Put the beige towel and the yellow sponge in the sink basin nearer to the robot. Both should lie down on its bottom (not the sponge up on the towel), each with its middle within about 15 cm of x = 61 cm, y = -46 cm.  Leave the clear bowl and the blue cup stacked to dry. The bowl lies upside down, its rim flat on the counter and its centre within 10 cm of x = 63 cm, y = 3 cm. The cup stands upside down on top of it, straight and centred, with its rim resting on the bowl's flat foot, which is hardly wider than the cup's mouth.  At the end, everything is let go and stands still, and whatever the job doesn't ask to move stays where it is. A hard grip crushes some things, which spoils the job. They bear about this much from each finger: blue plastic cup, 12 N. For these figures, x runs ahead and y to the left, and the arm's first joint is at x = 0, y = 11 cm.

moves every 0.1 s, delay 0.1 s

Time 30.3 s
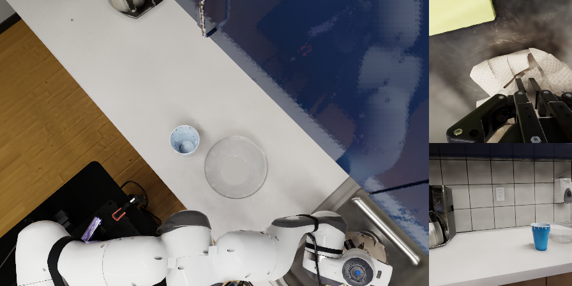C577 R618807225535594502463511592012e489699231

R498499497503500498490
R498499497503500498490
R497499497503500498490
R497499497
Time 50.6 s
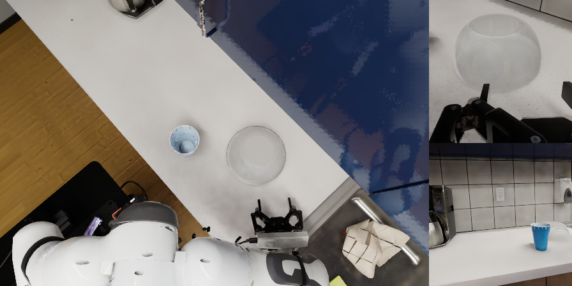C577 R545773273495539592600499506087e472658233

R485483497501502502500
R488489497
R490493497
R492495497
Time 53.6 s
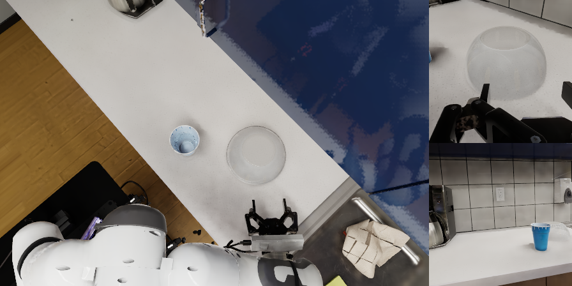C577 R541769272496538592600501504087e468653232

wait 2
R491499501
R482499503502499500500
R464498505503496500500
R447497508505494500500
R427492511508490500500
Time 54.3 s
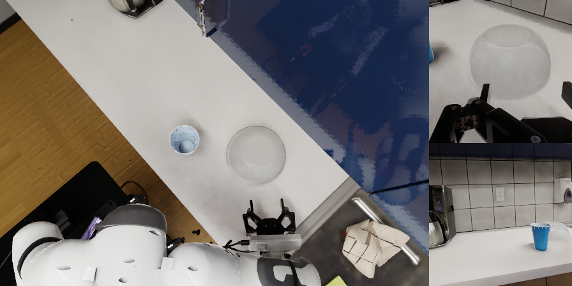C577 R536771272493537592600502506087e468652232

R414488513510487500500
R406485517512486499500
R404485520513485499500
R411488528513486499500
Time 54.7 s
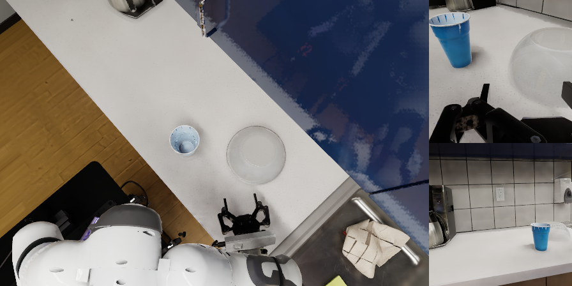C577 R513772276479529593598504520087e466651232

R418491534512487499500
R432496541510489499500
R442499545508491499500
R456501545506495498500
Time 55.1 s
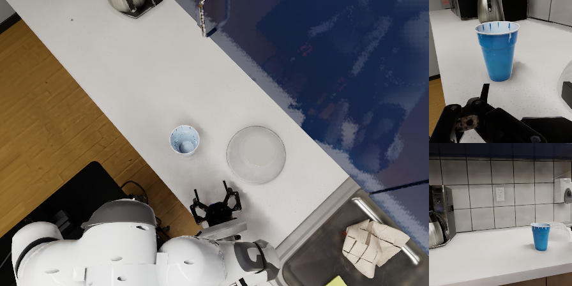C577 R492773286467520592594504533087e465650235

R469504542504499498500
R480506533503501497500
R486506524502502497500
R492504514501502497500
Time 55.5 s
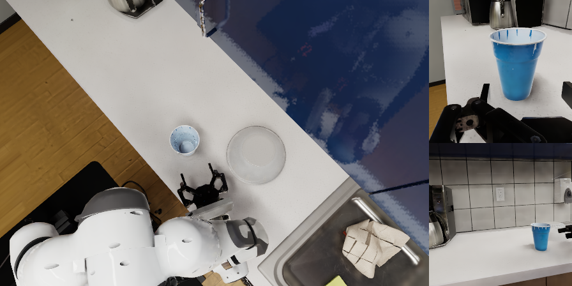C577 R484774298463517591593503537087e465651239

R496502506501503497500
R498500503501503497500
R498499502501503497500
R498499501501503497500
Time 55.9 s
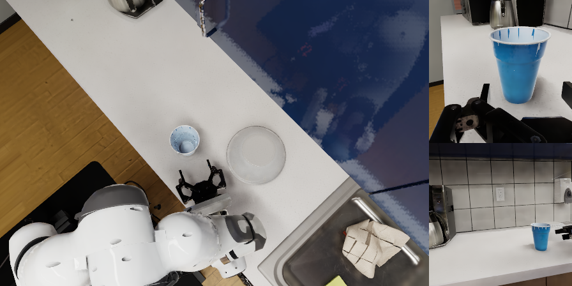C577 R484775299464517591593503537087e465651240

R498499501501503498500
R497499501
R497498501
R498498501
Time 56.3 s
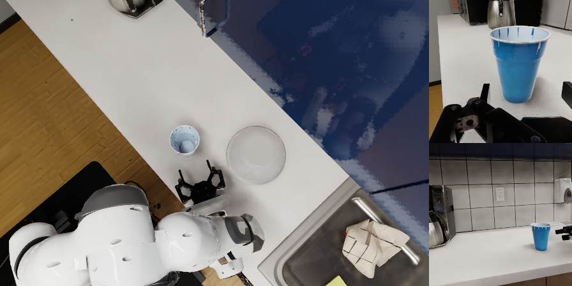C577 R483775299466517592594501534087e465651240

R500497501
R501496501
R501497501
R500497500
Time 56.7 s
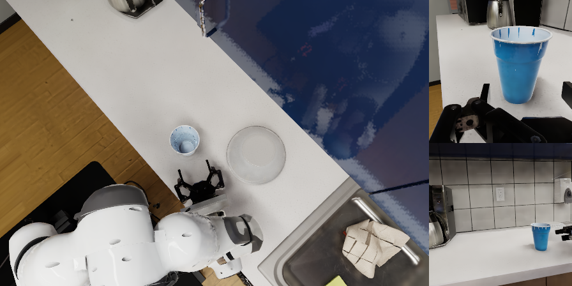C577 R483775299466517593594500534087e464651240

hold
hold
hold
hold
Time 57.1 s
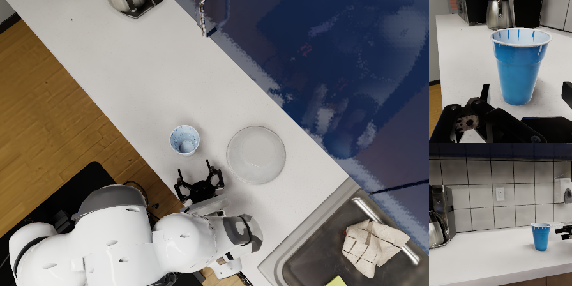C577 R483774299466517593594500534087e464650240

hold
R498504508
R495506516
R492508525
R490510531
R489510531
R490509529
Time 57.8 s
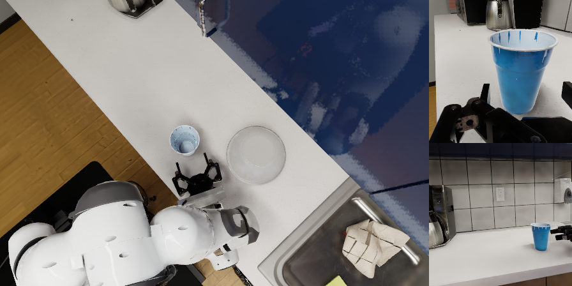C577 R480775307467517593594500534087e463650242

R491508526
R492507524
R493507521
R494506519
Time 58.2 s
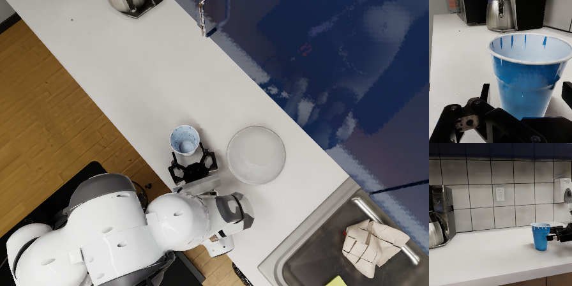C577 R477776315466518592594500534087e462650245

R497506513
R499506508
R501506503
R502505502
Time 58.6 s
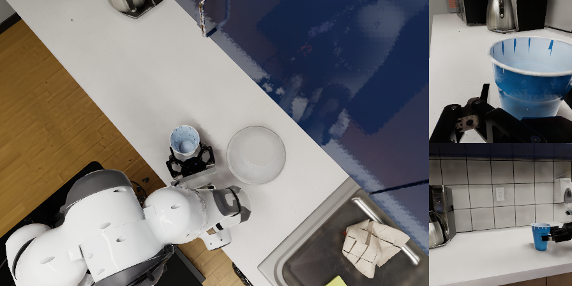C577 R476776318466518592594500534087e461650246

R502505502
R502505502
R501505501
R501504501
R502503502
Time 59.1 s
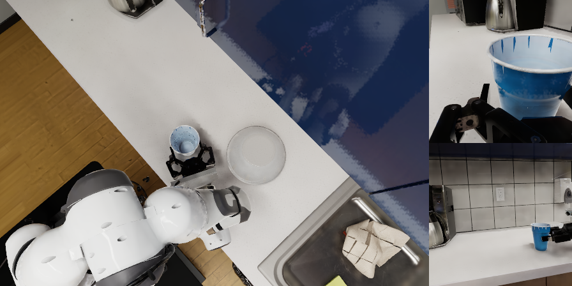C577 R476777318467518593594501534087e462651247

R502501502
R502500502
hold
hold
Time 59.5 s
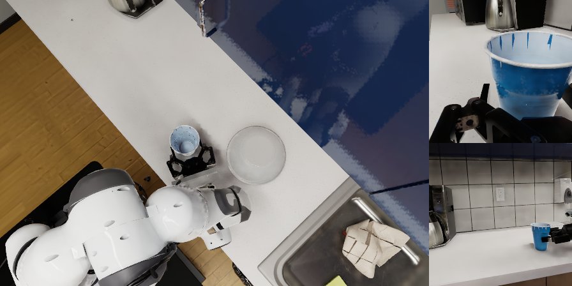C577 R476778318466518592594501534087e462651247

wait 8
R500498499
hold
hold
hold
hold
hold
hold
hold
R499499499500499499488
